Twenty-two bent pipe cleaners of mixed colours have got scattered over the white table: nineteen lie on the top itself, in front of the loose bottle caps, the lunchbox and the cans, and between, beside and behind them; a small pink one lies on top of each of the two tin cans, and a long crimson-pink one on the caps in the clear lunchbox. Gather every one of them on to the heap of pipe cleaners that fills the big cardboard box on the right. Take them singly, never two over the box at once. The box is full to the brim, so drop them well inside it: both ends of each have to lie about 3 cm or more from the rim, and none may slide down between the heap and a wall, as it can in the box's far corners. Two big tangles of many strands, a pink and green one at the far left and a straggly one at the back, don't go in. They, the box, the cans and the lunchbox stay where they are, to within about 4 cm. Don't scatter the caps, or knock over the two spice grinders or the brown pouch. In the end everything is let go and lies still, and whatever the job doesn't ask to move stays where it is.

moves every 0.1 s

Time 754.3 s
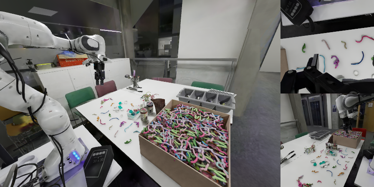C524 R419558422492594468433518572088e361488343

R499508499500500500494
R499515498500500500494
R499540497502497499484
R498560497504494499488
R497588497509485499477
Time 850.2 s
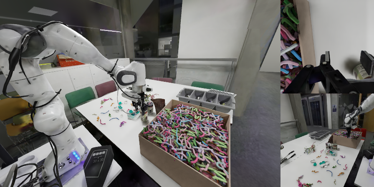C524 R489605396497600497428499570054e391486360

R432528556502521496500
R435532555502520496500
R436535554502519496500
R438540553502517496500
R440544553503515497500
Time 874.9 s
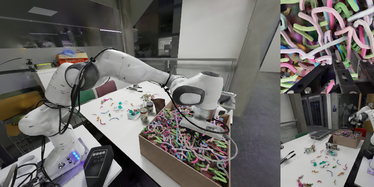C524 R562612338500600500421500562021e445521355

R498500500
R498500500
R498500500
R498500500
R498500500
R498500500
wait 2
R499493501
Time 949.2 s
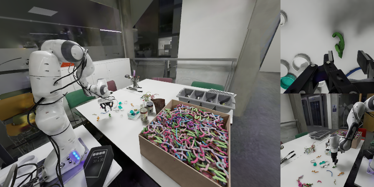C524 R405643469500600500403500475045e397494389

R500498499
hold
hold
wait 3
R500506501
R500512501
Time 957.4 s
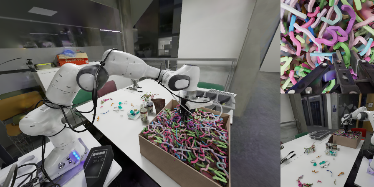C524 R564610377501600497403500476018e446522362

R500487499503497501518
R498488499503497501518
R497489499503497502509
R497491500503498502500
R497493502503498502500
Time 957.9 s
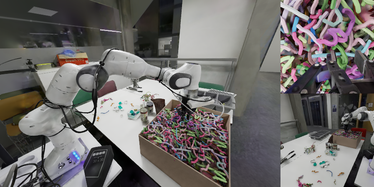C524 R564608376500600498403500474036e446523362

R498496503
R498499504
R499501504
R499502503
R499501501
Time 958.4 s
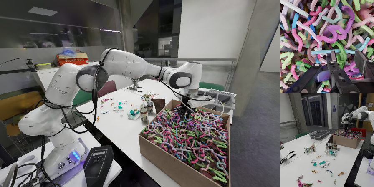C524 R564607377499600500404500473036e446522361

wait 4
R498495502
R496489505
R486480518
R477471530499501499500
R462468549
R448470562
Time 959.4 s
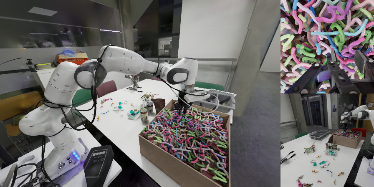C524 R560601386500600502404500472036e443518364

R438478571498502500505
R434486573498503500505
R434495571498503499506
R435500568498503498500
R437505566498504497500
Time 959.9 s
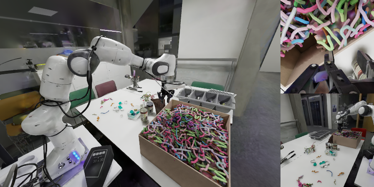C524 R538597417497600501404497472043e432507372

R438506565498504497500
R440508564498504496500
R441509564498503496500
R443512564498503496505
R444513563498503496505
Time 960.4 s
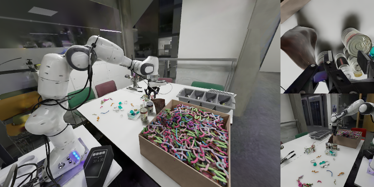C524 R515602446496600501404496473047e423503379

R447515563498503495500
R449517562498503495500
R450519563498503495500
R452522564498503495500
R455526566499503495500
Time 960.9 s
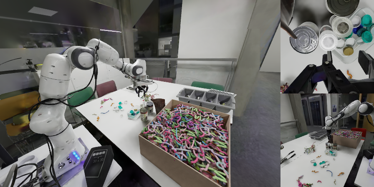C524 R493608472496600501403496474048e419504388

R457530567499503495500
R459534568499502495500
R461535570499502495500
R463539572499502495500
R464542573500502496500
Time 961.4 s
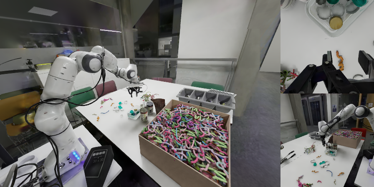C524 R472621496496600499403496475048e419511400

R469546567500502496500
R474550562500502496500
R484549549500502495500
R493547539501502495500
R502538526501502495500
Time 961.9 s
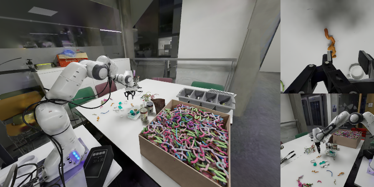C524 R459638513495600499403495476048e419525412

R507529517501502495500
R510516512501502494500
R510506509501501494500
R508501508500501494500
R507499507500501494500
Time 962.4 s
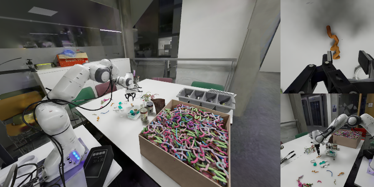C524 R460644516495600500403495477048e420530415

R506500506500501494500
R505501505500501495500
R504501504500500496500
R502501503
R502501502
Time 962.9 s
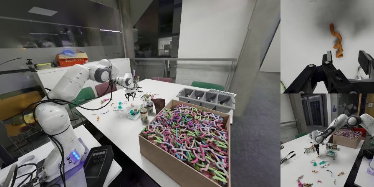C524 R461643517500600499403499477048e419530416

R502501501
hold
hold
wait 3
R500505499
R501511498
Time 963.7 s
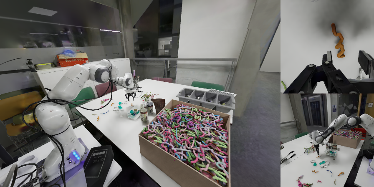C524 R461644517500600500403500477048e419531416

R502523496500499500500
R504533495500498500500
R504535495
R502532497
R502524499
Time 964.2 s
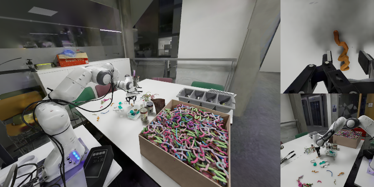C524 R462655516500600499403500477048e421535418

R501516501
R502509501
R501506501
R501503501
hold
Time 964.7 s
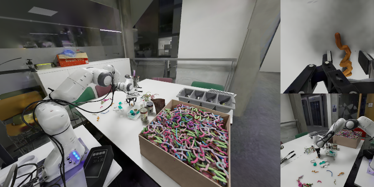C524 R462659516500600500403500477048e422538419

hold
hold
R501501500500498500460
R501501500500498500460
R500501500500498500460
R498503499500499500466
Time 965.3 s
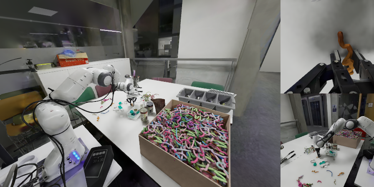C524 R463658516501600500403501475022e422538419

R497503498499499501475
R498501497499500501483
R498500497499500501483
R498501497499500501484
R498501497
R498501497
R498501497
R498501497
R498501497
R498501497
R498500497
R498500497
R498500497
R498500497
R498500497
R498500497
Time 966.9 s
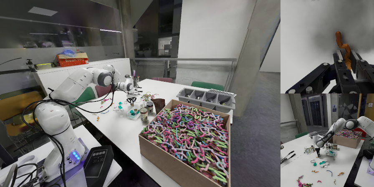C524 R463658516500600500403500475016e421538419

R498500498
R498501498
R498501498
R498501499
R498501499
R498501499
R498501499
R498501499
R498501499
R498501499
R499493498
R499486498
R502466494
R506447491
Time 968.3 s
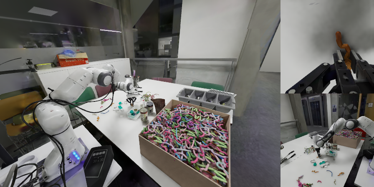C524 R463657515499600497403499475016e421536418

R517425480
R525410468
R533408452
R537412441
R539422433
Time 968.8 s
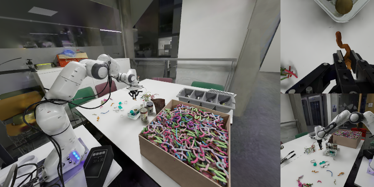C524 R475630503499600498403498475016e421521407

R540430429
R541438427
R541443427
R543448426503500498490
R545451425503500498490
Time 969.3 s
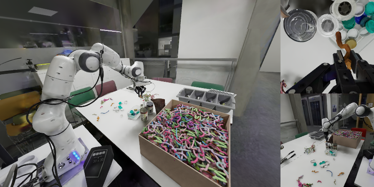C524 R494611477498600498403498475016e421507392

R547455424502500498490
R548457424
R549460425502500498490
R550463425502500497490
R552466425502500497490
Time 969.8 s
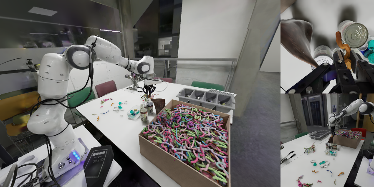C524 R513600447498600498403497475016e422502380

R553468426502500497490
R555470427503500498490
R558472429503500498490
R560475429503500498490
R564480430502500497490
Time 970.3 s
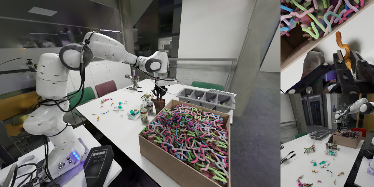C524 R532593416498600498403497475016e426503372

R566486431502500497490
R568491431502500497490
R569497431502500498490
R571501430502500498490
R569509435503500497490
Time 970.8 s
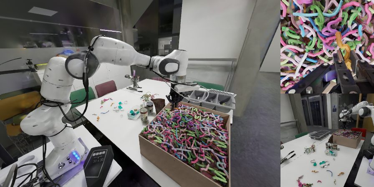C524 R552593387497600498403497475016e437512366

R567516439503500497490
R557524453502500497490
R548528465502500496490
R536524482502500496490
R527517492501500496490
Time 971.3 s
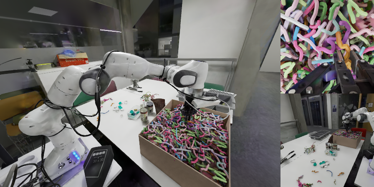C524 R565606371496600499403495475016e449527361

R521504498501500495490
R518494500501500495490
R517489500501501495518
R515488500501501495518
R514490500501501495518
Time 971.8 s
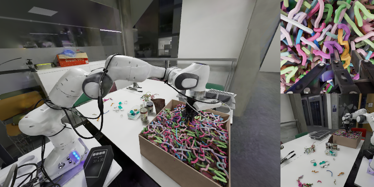C524 R567608371496600499403496474029e451530361

R513491500501501496509
R511492500501501496500
R509495499500501497500
R506498499
R504501499
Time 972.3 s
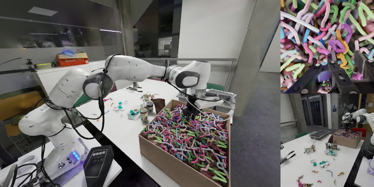C524 R570605371499600500403499475034e451531361

R502502499
R501501499
hold
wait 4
R495493502
R491487504
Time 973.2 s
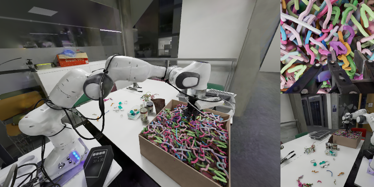C524 R571606371500600500403500475034e451530361

R479477509
R467469514
R446466522
R430466528
R412473534
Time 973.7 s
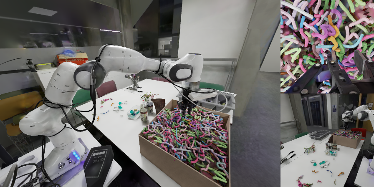C524 R563596377502600500403501476034e442518362

R399480536500501502500
R389489537500501502506
R383496536500502501507
R381502535499502501506
R381505534499502500500
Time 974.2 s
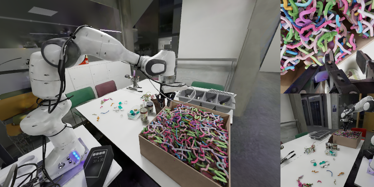C524 R531591393500600501403500478042e418497364

R383508533499503500500
R385511532499503499500
R388513531499503499500
R390515530499503499500
R393516529499503498506
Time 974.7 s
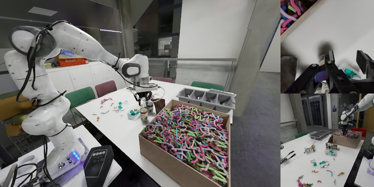C524 R495596409498600501402498481043e393487365

R395517528499503498506
R397519527499503498500
R399520526499503498500
R402522526498503497500
R404523525498504497500
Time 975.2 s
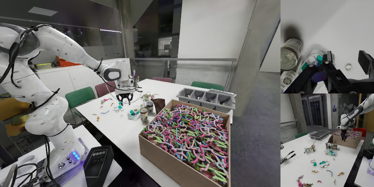C524 R459603425497600501401497485048e373485363

R406525524498504497500
R408527524499503497500
R411528523499503496500
R413530522499503496500
R415532522499503496500e482503491
